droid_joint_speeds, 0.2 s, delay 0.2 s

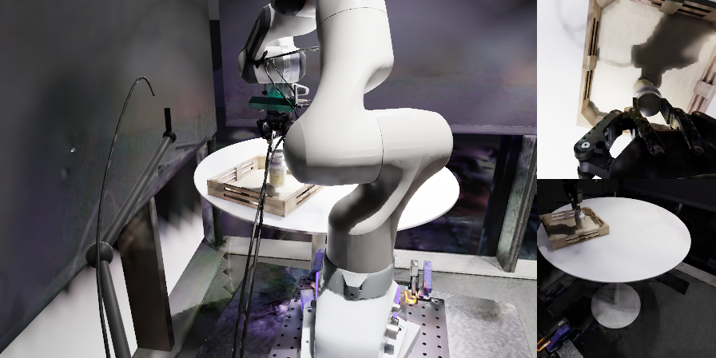R joints 27 31 1 -99 1 128 32, 581 313 126, -2 -1 -100, 5 100 -1, 38. Camera -625 -44 544, 88 28 -38, 31 -95 0

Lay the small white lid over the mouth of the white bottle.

[0.02, 0.01, -0.03, 0.01, 0.02, 0.00, -0.02, 1.00]
